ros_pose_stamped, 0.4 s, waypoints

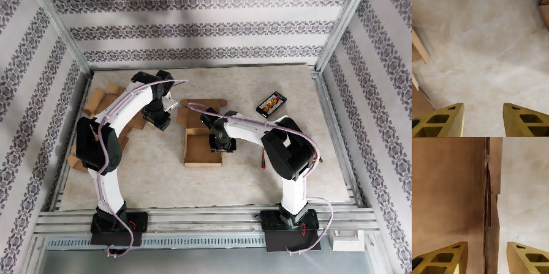R 279 -74 27, 12 2 -99, -1 -100 -2, 30. L 337 173 133, 3 11 -99, -56 -82 -11, 30. Camera -169 -28 936, 49 2 -87, -1 -100 -2
right_pose: {position: {x: 0.2790, y: -0.0736, z: 0.0272}, orientation: {x: -0.998, y: 0.006, z: -0.059, w: 0.009}}
right_gripper: {position: 0.0299}
left_pose: {position: {x: 0.3374, y: 0.1729, z: 0.1334}, orientation: {x: -0.955, y: 0.292, z: 0.002, w: 0.057}}
left_gripper: {position: 0.0297}

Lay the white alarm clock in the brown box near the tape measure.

right_pose: {position: {x: 0.2771, y: -0.0781, z: 0.0735}, orientation: {x: -0.998, y: 0.001, z: -0.063, w: -0.004}}
right_gripper: {position: 0.0305}
left_pose: {position: {x: 0.3699, y: 0.1813, z: 0.1359}, orientation: {x: -0.991, y: 0.105, z: -0.082, w: 0.019}}
left_gripper: {position: 0.0300}
